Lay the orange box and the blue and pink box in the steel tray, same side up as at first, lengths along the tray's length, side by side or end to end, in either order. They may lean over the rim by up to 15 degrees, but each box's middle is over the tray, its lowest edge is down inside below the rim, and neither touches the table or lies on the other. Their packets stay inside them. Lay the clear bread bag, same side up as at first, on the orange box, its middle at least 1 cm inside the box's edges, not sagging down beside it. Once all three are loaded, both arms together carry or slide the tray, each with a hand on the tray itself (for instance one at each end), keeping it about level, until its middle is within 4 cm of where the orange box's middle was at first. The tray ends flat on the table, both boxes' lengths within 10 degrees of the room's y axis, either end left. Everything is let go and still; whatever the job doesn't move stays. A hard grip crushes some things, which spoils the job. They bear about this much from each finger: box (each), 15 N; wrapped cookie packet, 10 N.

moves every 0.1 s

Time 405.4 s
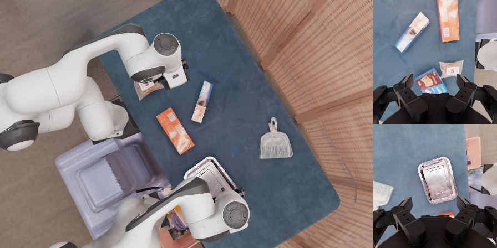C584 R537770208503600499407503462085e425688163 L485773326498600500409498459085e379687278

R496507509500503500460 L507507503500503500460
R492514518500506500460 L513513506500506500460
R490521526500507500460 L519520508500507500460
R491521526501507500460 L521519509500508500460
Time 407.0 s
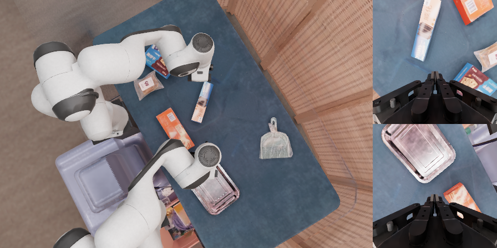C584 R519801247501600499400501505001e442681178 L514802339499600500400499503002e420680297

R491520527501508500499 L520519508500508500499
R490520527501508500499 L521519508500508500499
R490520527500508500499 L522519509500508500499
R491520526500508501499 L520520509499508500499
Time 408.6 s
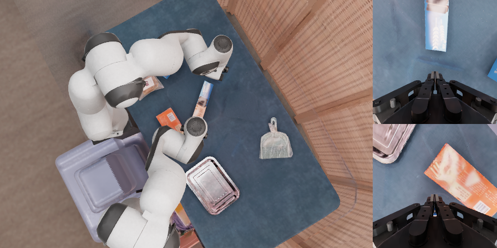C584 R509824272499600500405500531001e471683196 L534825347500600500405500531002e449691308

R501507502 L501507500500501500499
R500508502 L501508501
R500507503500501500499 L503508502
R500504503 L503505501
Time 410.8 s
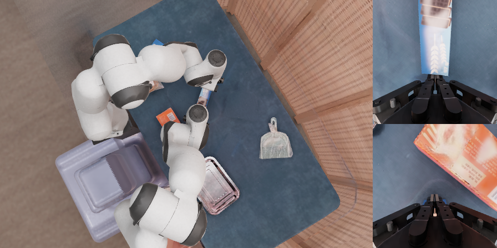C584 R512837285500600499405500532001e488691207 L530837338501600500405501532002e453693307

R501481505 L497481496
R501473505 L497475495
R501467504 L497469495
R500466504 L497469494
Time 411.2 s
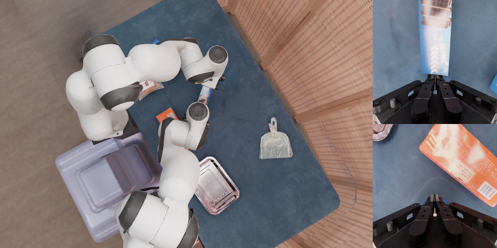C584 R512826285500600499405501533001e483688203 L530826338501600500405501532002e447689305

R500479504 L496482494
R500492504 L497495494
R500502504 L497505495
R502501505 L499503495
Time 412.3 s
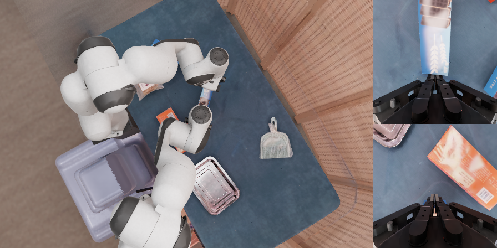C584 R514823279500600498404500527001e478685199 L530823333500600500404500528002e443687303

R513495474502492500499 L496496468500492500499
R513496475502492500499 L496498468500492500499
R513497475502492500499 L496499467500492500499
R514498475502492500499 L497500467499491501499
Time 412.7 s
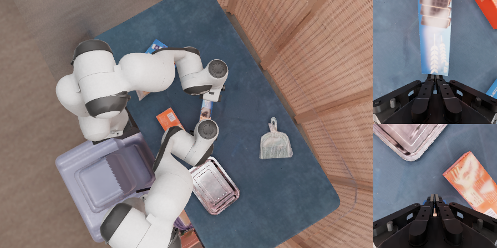C584 R520822266500600498401500515001e472682194 L529822322500600500401500516002e440686299

R514498475502492500499 L497500466499491501499
R514499475501492500499 L497500466500492500499
R515499475502492500499 L497500465500492500499
R515499475502491500499 L497500464500491500499
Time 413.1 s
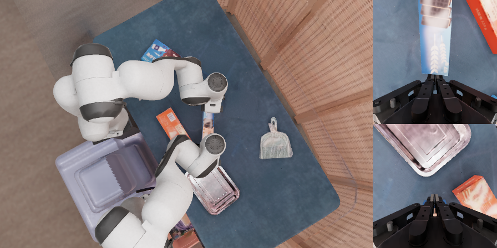C584 R526822253499600498400499503001e468681191 L528822309500600500400500503002e439685296

R514499475502491500499 L498500465500491500499
R514499475501492499499 L498499464500492500499
R514499475501492499499 L497500464500492500499
R514499476501491500499 L498500463500491500499
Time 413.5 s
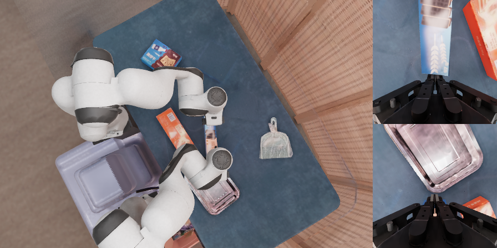C584 R532822241500600498400500490001e466680188 L527822296500600500400500490002e438684293

R514499476502491500499 L498500463500491500499
R514500475502491500499 L499499462500491500499
R514500475501491499499 L499499461500491499499
R514500476501491500499 L499499461500491499499
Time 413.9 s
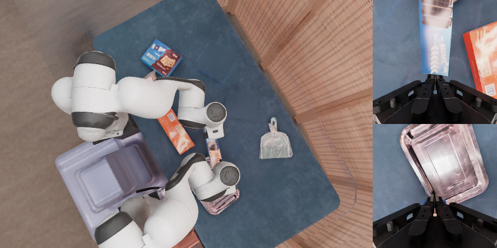C584 R538822228500600499403500477001e466680186 L526823283500600501403500477002e438684290

R514500477500491500499 L499500462500491499499
R513500476501491500499 L500500461499491500499
R512500476500491500499 L501500461499491500499
R513500476501491500499 L501500460500491500499
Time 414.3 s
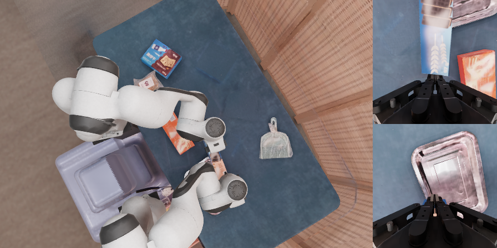C584 R545822216500600500406500465001e467680184 L525823269499600500407499464002e438685287

R513501477500491500499 L501500461500491499499
R512501478500491500499 L502499461500492499499
R512502479500491500499 L503499462499492499499
R512502479501491500499 L503500461500491500499
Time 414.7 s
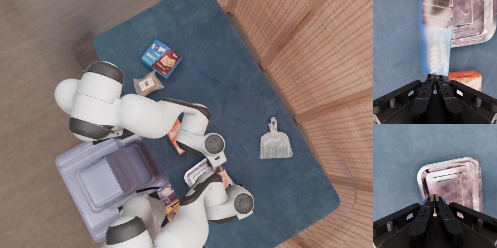C584 R550822205500600500412500453001e469680182 L524823255499600500412500453002e440685284

R511502479500492501499 L503500461500491500499
R506502489500495501499 L503499475500495499499
R504502492500495501499 L504499479499496499499
R503503493500495501499 L504500479499495499499
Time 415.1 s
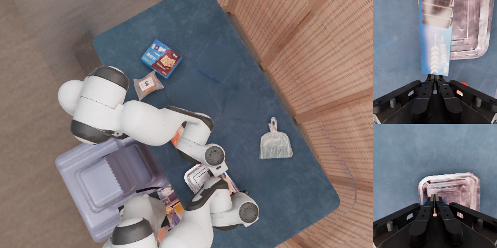C584 R554822198500600500416500446001e472680181 L524823246499600501416499446002e442686282

R505504488500495501499 L503501473499495499499
R503504494500497500499 L503501480
R500507500501498500499 L504503489
R498509501 L505506492500498499499
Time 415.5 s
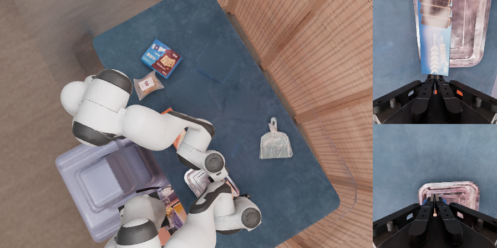C584 R556824194501600500418500442001e474681180 L523825240499600500418499443002e444687280

R499510499500498501499 L505508489
R500508500 L505506489
R499506501 L505503490499499498499
R498507501500499501499 L505503491499498498499
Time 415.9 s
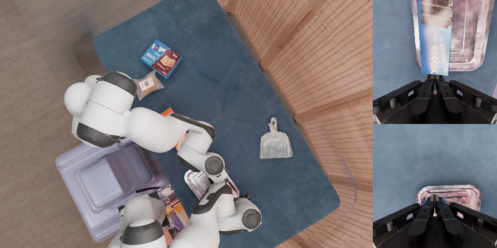C584 R557827193501600500419500441001e477682180 L523828238499600501419499441002e446689279

R498508500 L504505490
R498507501 L505504491
R498504502 L505500493
R498502503 L505498495
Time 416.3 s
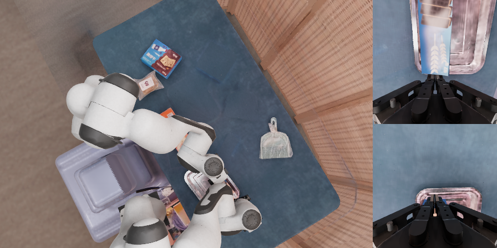C584 R557828192500600499420500441001e480682180 L523829237499600500420499441002e448690278

R497501504 L504498495
R497502504 L504498495
R497502504 L504498495
R497502504 L504498495
R497502504 L504498495
R497502504 L504498495
R497508504 L505504496
R497512505 L505509497
R497512505 L505509496
R498509505 L505506496
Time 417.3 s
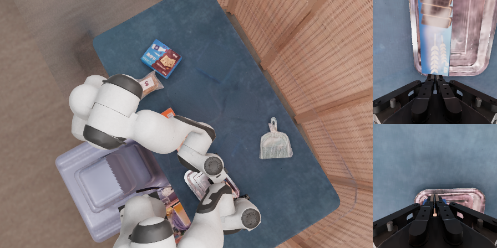C584 R557832192500600500420500441001e483683180 L524833237499600500420499441002e450691278

R498507504 L505503496
R497509505 L505505496
R497509505 L505507496
R498508505 L505506496
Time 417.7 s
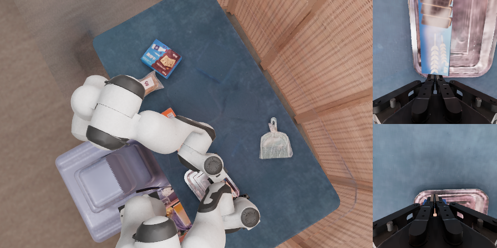C584 R558834192500600500420500441001e486684180 L524835238499600500420499441002e451692278

R498508504 L506505496
R497506504 L505503496
R497503504 L505501496
R497501504 L505498495
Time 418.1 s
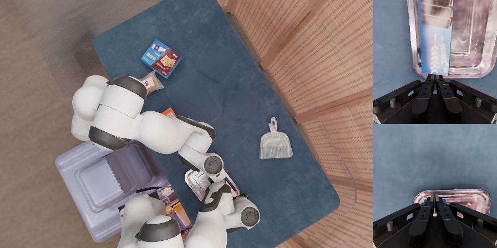C584 R558836193500600500420500441001e487685181 L524837238499600500420499441002e452693277

R497501504 L504498495
R497501504 L504498495
R496501504 L504498495
R496501504 L504498496
R496501504 L504498496
R496501504 L504498496
R501501498 L500497501
R505500492 L496497507
R506487491 L494484509
R505473492 L494472508
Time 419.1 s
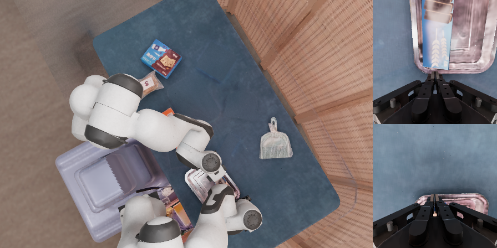C584 R560833190500600499420500441001e486684180 L523833240501600500420500440002e449690279

R496468503 L492467509500501501499
R489474509 L486474514
R482491516 L480490523500500503499
R481498518501502500499 L478498526500501503499
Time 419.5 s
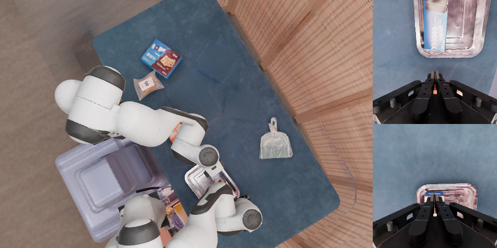C584 R555824194500600499419499441001e474681180 L517824247498600500419498441002e438685282

R480501520 L477500525501501503499
R481501519 L478499525500501502499
R480501519 L477499526500501503499
R480501519500501500499 L477500527500501503499
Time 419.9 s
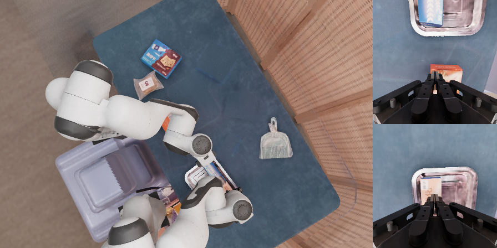C584 R547825202500600500419500442001e469680181 L508825258494600501418495442002e431682285

R481500519 L478500526501501503499
R481500518 L477499525
R480501518500502500499 L477499526500501502499
R480501519 L477499527500501503499
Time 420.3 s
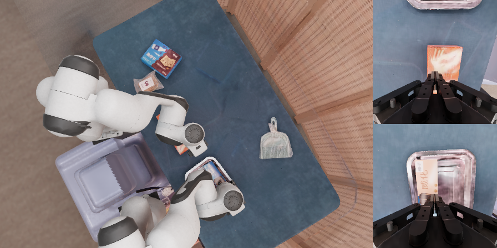C584 R539825210499600500418499443001e464680182 L498825269490600502418493444002e423681287

R480501520 L478500526500501503499
R481500519 L479500526500501503499
R480501518500501499499 L478500526
R480501518 L478499526501501502499
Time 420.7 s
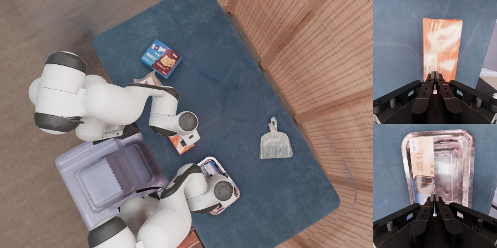C584 R531825218500600499417500444001e460679183 L490825279487599502417490444002e416680289

R480501519500501500499 L478499526501501503499
R481500519 L478499527501501503499
R481500519500502500499 L479500528500501503499
R479501518 L477500527501501502499
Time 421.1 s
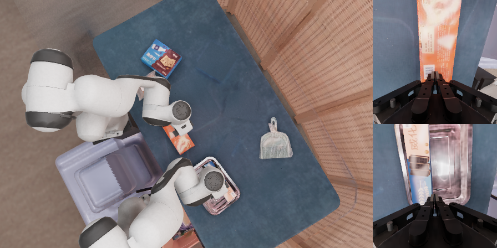C584 R523825226500600499416499445001e457680183 L480825290482598504417487445002e409679291

R479501518 L478500526501502502499
R480500518 L478499527501502502499
R489500511 L487499517
R490500509501501500499 L489499514500500502499
